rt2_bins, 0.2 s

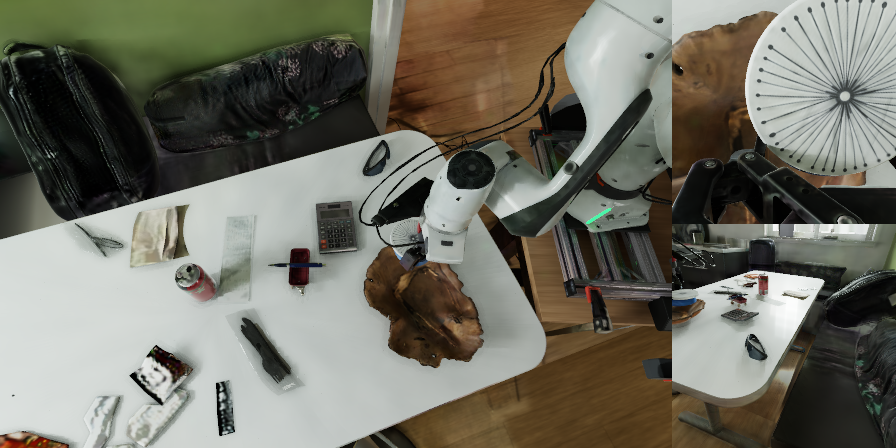R 442 196 102, 0 1 -100, -74 -67 -1, 86. Camera 630 518 878, 3 -45 -89, -100 -6 0

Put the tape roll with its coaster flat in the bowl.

0 125 148 128 130 128 126 122
